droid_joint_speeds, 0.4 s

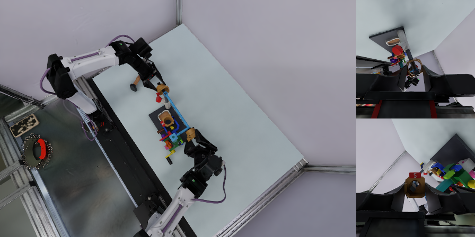R joints 11 81 48 -5 -34 102, 345 -107 190, 53 67 -52, -71 2 -71, 55. L joints 0 94 76 -51 30 -89, 360 192 182, 31 -50 -81, 93 -1 36, 44. Camera 217 -169 955, 15 21 -97, 81 -59 0

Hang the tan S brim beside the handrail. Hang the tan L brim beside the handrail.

[0.00, 0.00, 0.00, 0.00, 0.00, 0.00, 0.84, -0.02, -0.03, 0.00, 0.01, -0.06, 0.00, 1.00]
